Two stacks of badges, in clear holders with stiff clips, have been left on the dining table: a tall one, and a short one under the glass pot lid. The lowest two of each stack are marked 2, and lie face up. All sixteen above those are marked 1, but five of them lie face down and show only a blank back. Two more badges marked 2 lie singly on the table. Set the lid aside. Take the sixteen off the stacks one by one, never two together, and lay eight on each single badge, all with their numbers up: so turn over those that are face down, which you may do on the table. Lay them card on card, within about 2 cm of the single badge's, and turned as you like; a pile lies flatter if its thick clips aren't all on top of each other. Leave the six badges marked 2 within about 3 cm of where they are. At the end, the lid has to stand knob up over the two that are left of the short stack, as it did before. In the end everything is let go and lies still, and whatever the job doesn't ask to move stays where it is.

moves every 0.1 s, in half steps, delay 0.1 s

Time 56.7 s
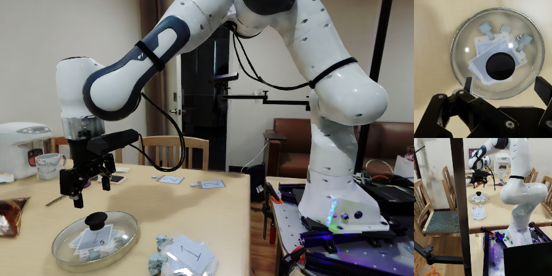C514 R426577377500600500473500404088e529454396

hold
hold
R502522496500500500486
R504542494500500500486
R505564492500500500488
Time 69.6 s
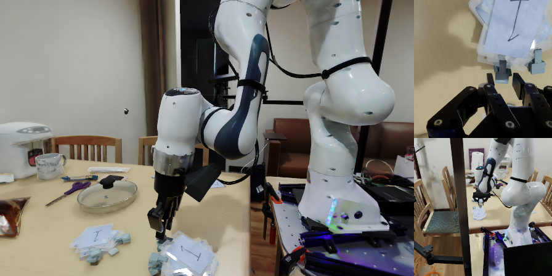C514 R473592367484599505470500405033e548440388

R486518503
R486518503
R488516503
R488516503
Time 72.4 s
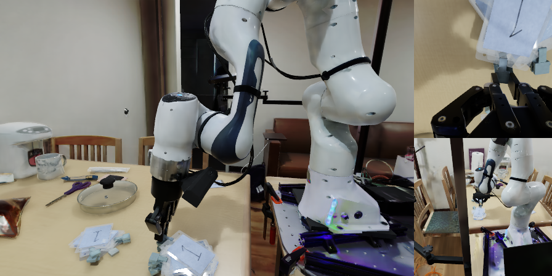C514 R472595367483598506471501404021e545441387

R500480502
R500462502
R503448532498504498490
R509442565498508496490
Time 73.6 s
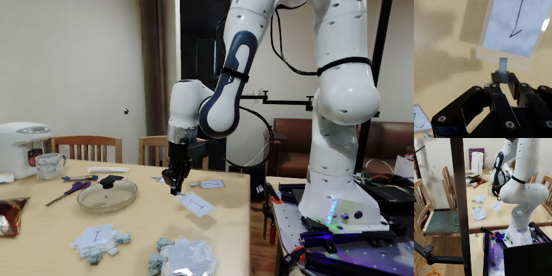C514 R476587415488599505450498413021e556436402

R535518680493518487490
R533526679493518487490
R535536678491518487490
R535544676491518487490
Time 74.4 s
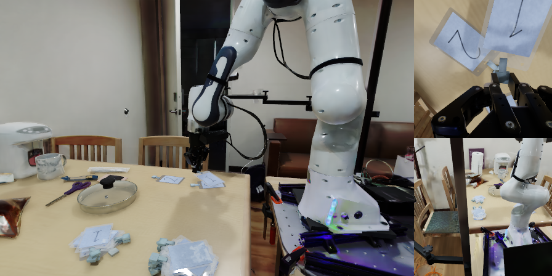C514 R491591469496600505433501425021e555441419

R517550614491510491490
R507550583491506493490
R498556546490502495490
R492560521490500495490
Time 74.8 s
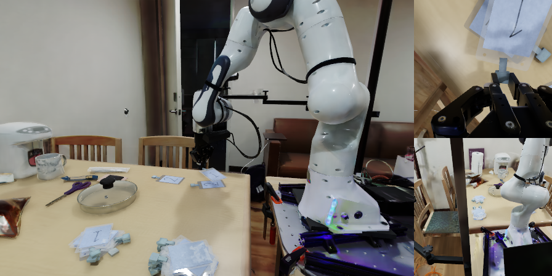C514 R495596484499600504429502429021e552446427

R491556509490498497490
R492550505492498497490
R492542505494498499490
R491536507
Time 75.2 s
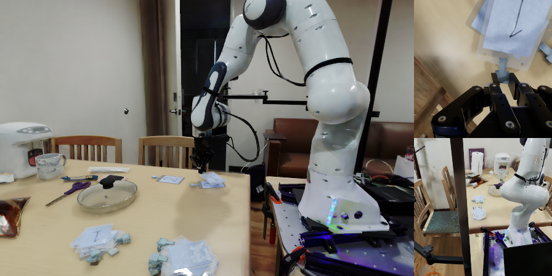C514 R495601484501600502429502429021e549449430

R489528507
R489524507
R489522507
R489520507
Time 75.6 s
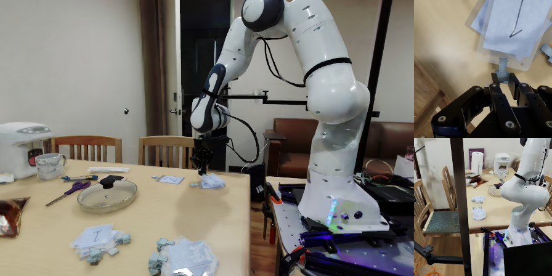C514 R495603484501600502429502429021e548450431

R489520507
R489520507
R491518507
R494514505
R496508504
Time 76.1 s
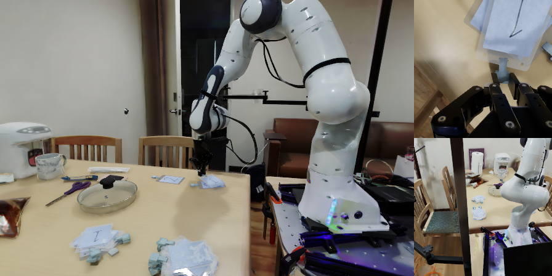C514 R494605485501600501430501429021e547452432

hold
hold
R502496498
R502496496
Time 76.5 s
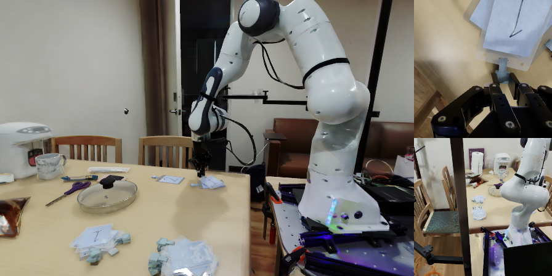C514 R493606486501600501430501429021e547453433

R502496496
R502496496
R502496496
R502496496
R502496496
R504496496
R504494498500500500540
R504494498500500500540
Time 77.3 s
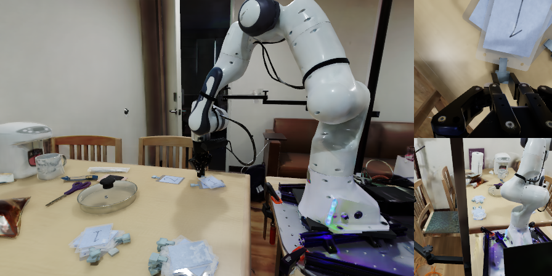C514 R493605485500600500430501429021e547452433

R502476496500500500540
R502460494500500500540
R493450459498494500540
R488446425498488498540
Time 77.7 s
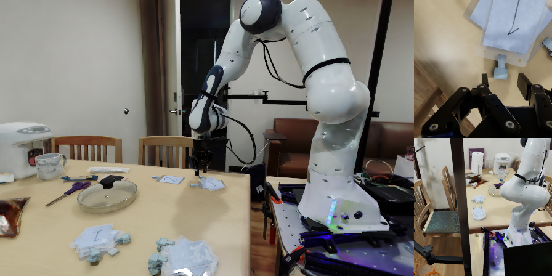C514 R493602485499600502430500428057e548450431

R478452374496480496532
R471458341499474494523
R467464319499470494514
R468466313501470494505
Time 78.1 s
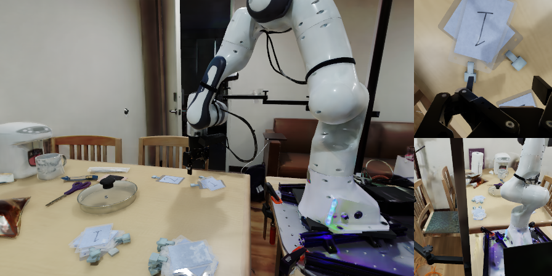C514 R487596466498600500439499420089e550445423

R469468317501470494500
R471468323502470496500
R474468327504470496500
R476470327504470496500
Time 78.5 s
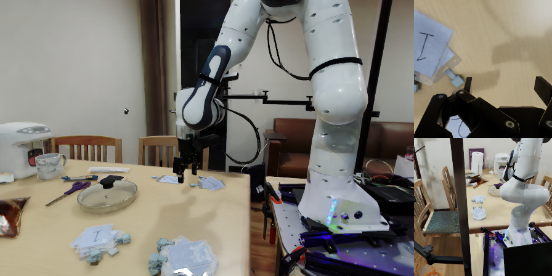C514 R480593437499600498454498411088e551440412

R482470328504470496500
R486470326504470496500
R494470327504468496500
R498470327504468496500
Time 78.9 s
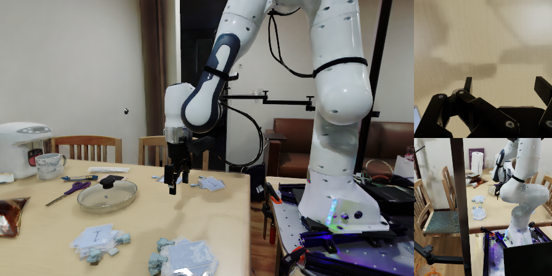C514 R476589410499600498470498405088e553437403

R503468326504466496500
R504468328504466496500
R504468330506468497500
R504470332506468497500
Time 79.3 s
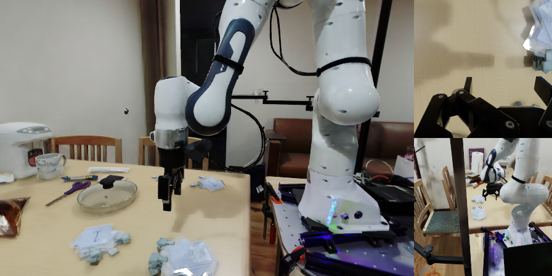C514 R476585382499600498488497401088e555436395

R500472352506472497500
R495476369506476497500
R490480407504482496500
R487486435504488496500
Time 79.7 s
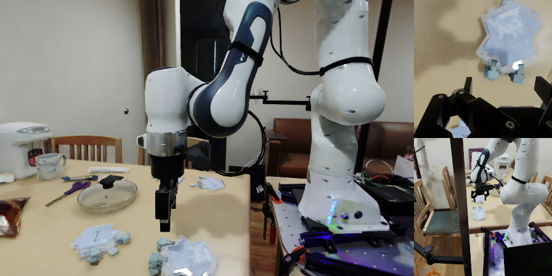C514 R478582360499600498504498400088e556435390

R487492465504494496500
R489496483504498496500
R491500493504502496500
R490502495504502496500
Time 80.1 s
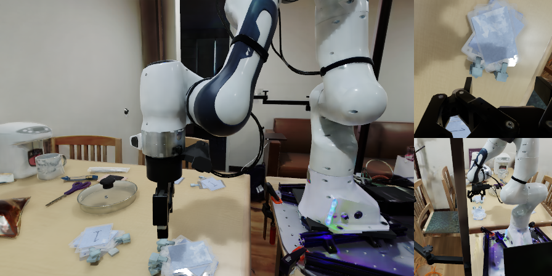C514 R477581356498600498507498400088e557435388

R490502495504502496500
R490502495504502496500
R490502495
R492502495
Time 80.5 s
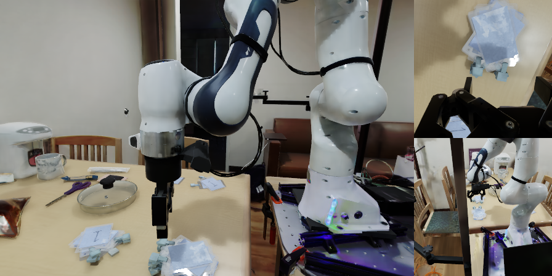C514 R477581356499600499506499400088e556435388

R494504498
R498504500
R500502502
hold
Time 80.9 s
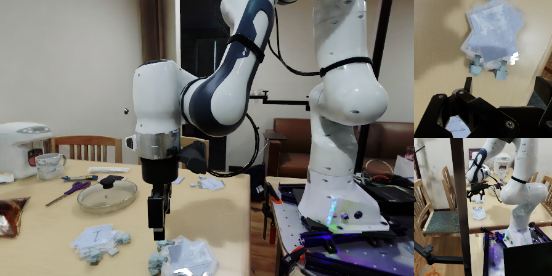C514 R476581355500600500506500400088e555436388

hold
hold
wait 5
R494514498501508506460
R487530493503514512460
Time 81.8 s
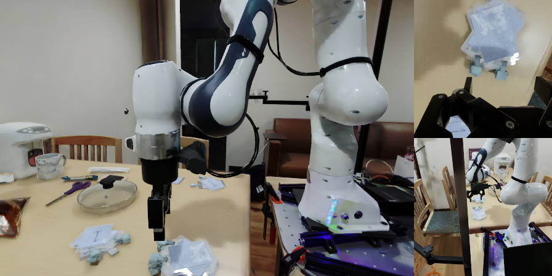C514 R476581356500600500505500400086e554436388

R475552486502524518460
R470574475500532524460
R476576476496528520467
R484570479495522514477
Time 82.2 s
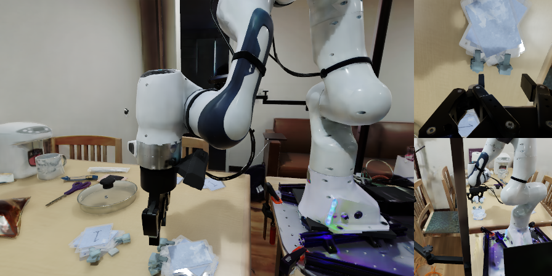C514 R472588355490599505492504400047e550439387

R487556483493512507486
R485542487496506506500
R485530489496504504500
R487522489496502504500
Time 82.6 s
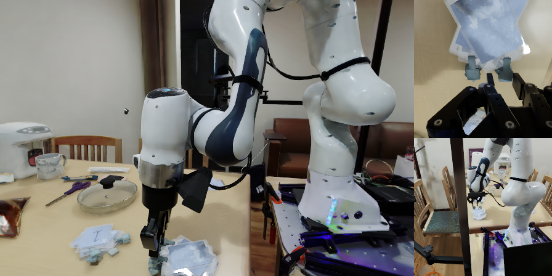C514 R472594354488599505488504401033e544442385

R491518487494502503500
R493516487494500503500
R495514490494500501500
R495514490
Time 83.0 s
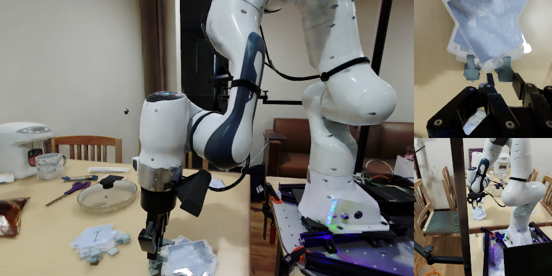C514 R471595354488599505487504401033e543443385

R495514490
R495514490
R497512492
R496508496
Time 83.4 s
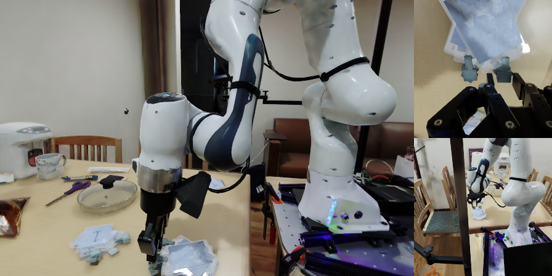C514 R471596353488599504487502401033e542443384

R496504498
hold
hold
hold
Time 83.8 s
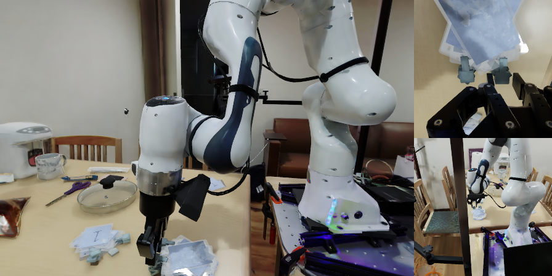C514 R470597352487599503487501401033e541444384

hold
hold
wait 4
R502498500500500500467
R502498500500500500467
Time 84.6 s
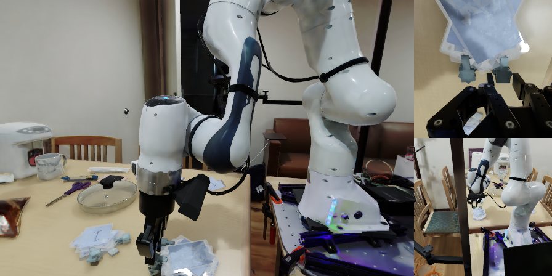C514 R470597353487599503487501401030e541444385

R502498500500500500470
R502498500500500500479
R502498500500500500480
R502498500500500500480
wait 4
R500490502
R496484502
R484484505
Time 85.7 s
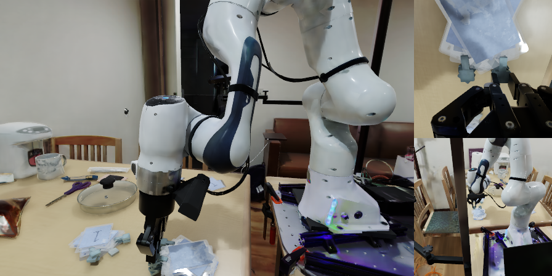C514 R470596352487599502487501401020e541444385

R473486506
R475496506
R480508504
R490512503
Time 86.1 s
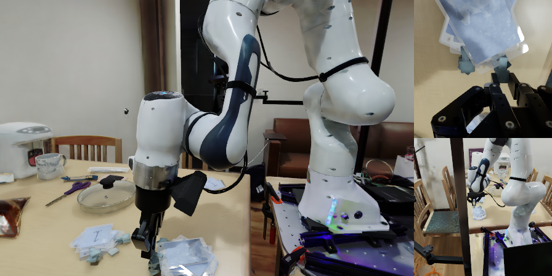C514 R467594353485599502486500401020e542444386

R494514501
R494514501
R494512501
R494512501
R494510501
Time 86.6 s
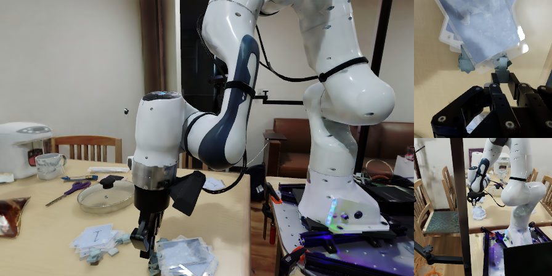C514 R467595353486599502487500401020e541444386

R496508500
R498504498
hold
hold
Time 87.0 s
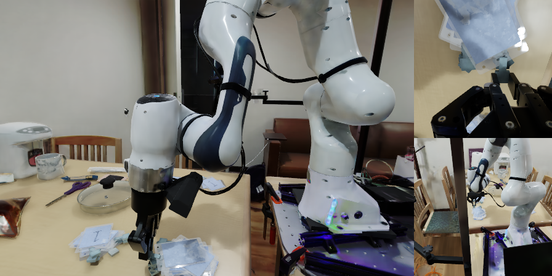C514 R466596354487599503487501401020e540445386

hold
hold
R496502502500500502514
R490506503500500502513
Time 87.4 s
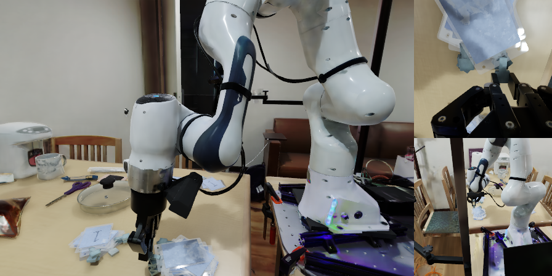C514 R466596353487599503487501401020e540445385

R488512505500500502513
R488518505500500502506
R490516503
R492512501
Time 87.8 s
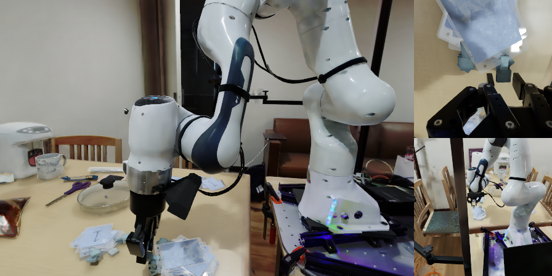C514 R465597354488599503487502401033e539446385

R492506499
R492502499
R492500499
R494500499
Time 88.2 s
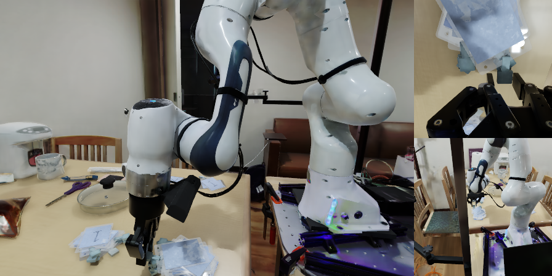C514 R465598354488599503487502401033e538447385

hold
hold
hold
hold
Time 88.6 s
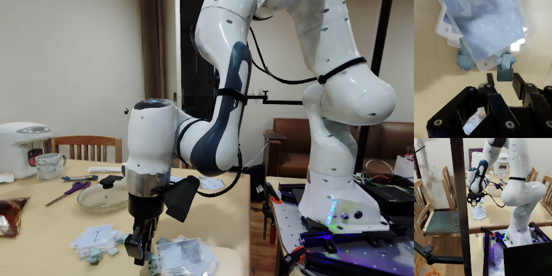C514 R464598354487599503488501401033e537447385

hold
R502500500500502498467
R502498500500502498467
R502498500500500498470
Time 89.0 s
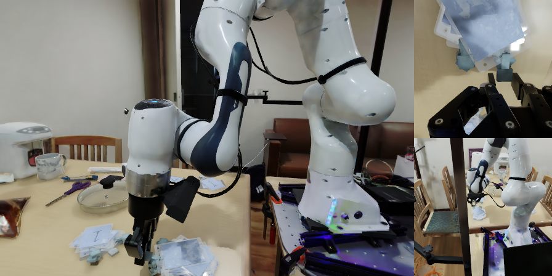C514 R464598354487599503487501401021e537447385

R502498500500500498479
R502500500500500498479
R502500500500500498479
hold
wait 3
